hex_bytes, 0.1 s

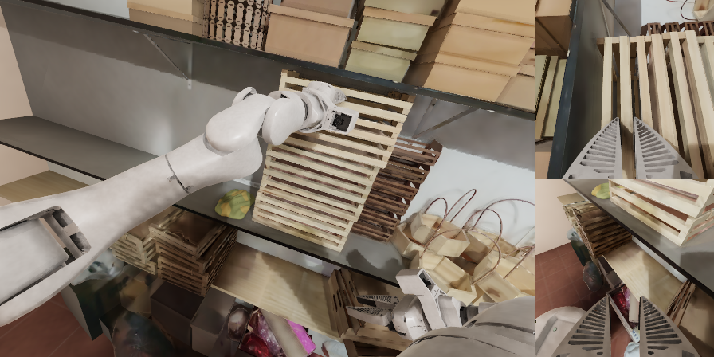R 356 528 357, -42 74 52, 78 1 63, 48. L 209 60 606, 59 -4 80, 1 100 4, 20. Base. Head -29 31. Camera 925, 9 47 88, 98 -20 0

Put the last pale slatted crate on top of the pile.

8008008008008008009A480D7FF802800800800FFF800800800800800
